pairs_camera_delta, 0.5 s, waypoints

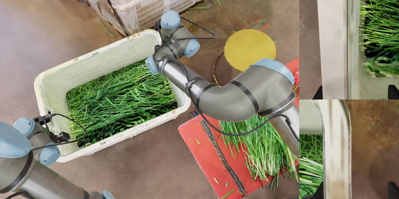R 101 -245 1349, 6 22 97, 92 -39 2, 88. L -425 214 1248, 11 35 93, 92 -39 4, 87. Camera 1496, -13 -32 -94

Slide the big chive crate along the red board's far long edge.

R: position x=+4 y=-4 z=-2 rotation rx=+0.0 ry=-0.2 rz=-0.6 grip=-1 | L: position x=+7 y=-4 z=-4 rotation rx=+0.0 ry=+0.1 rz=+0.0 grip=+1
